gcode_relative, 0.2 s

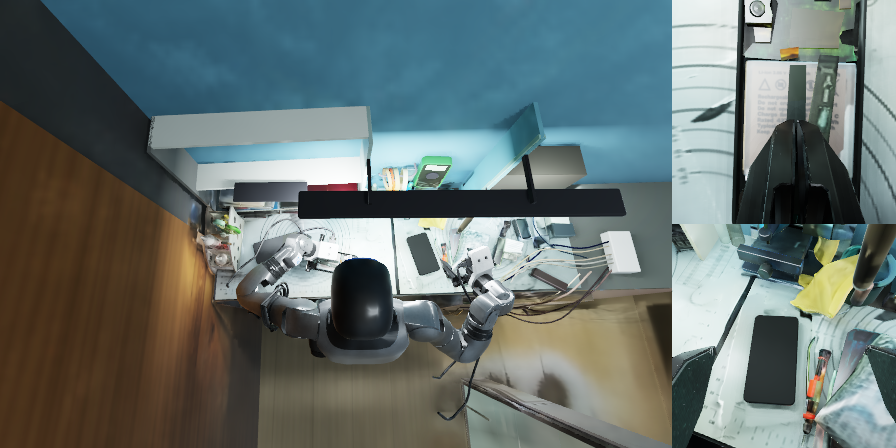R 163 -278 190, 74 32 -59, 35 -93 -6, 82. L 196 84 20, -13 -48 -87, -98 21 3, 1. Camera -12 49 1082, 30 0 -96, -2 -100 -1

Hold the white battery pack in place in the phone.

T2 G91 G1 X0.3 Y-1.6 Z-0.9 A0.2 B0.3 C-0.7 S0.0
